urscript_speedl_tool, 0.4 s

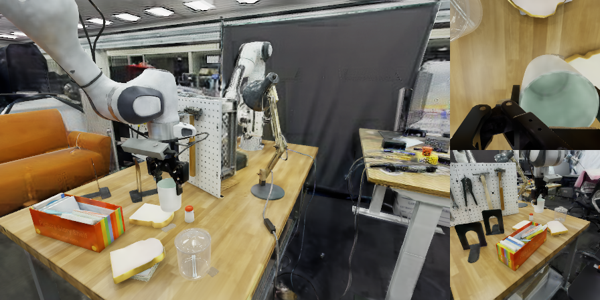R -168 326 614, 1 100 1, -89 0 46, 73. Camera 486, 0 30 95, 100 -1 0

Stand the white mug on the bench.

speedl(in_tool([-0.035, -0.104, 0.036, 0.00, 0.01, 0.06]), a=5)
rq_move(160)
